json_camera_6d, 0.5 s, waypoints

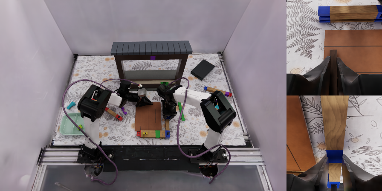R 144 137 993, -4 50 87, 100 3 3, 20. L 40 44 1042, 97 13 19, -2 86 -50, 11. Camera 949, -2 -51 -86
{"right": {"position": [0.144, 0.137, 0.993], "rotation": [0.012, -0.866, 0.499, 0.999, 0.029, 0.027], "gripper": 0.020}, "left": {"position": [0.040, 0.044, 1.042], "rotation": [0.232, -0.484, -0.844, -0.020, 0.865, -0.502], "gripper": 0.011}}

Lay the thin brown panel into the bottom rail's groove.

{"right": {"position": [0.148, 0.142, 0.997], "rotation": [0.012, -0.858, 0.513, 1.000, 0.016, 0.004], "gripper": 0.000}, "left": {"position": [0.039, 0.050, 1.039], "rotation": [0.234, -0.486, -0.842, -0.007, 0.865, -0.501], "gripper": 0.000}}
